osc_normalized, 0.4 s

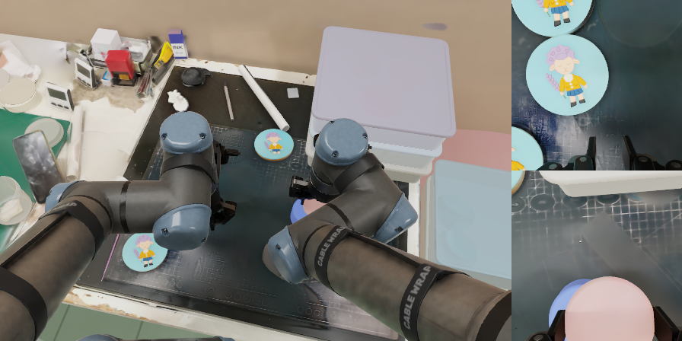R 444 -23 62, 17 0 -99, 1 -100 0, 76. L 329 204 79, -1 0 -100, 13 -99 0, 27. Camera -6 10 875, 52 13 -85, 25 -97 0

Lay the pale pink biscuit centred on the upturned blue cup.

[-0.013, 0.038, -0.001, 0.000, 0.000, 0.000, -0.26, 0.000, 0.000, 0.000, 0.000, 0.000, 0.000, 0.39]
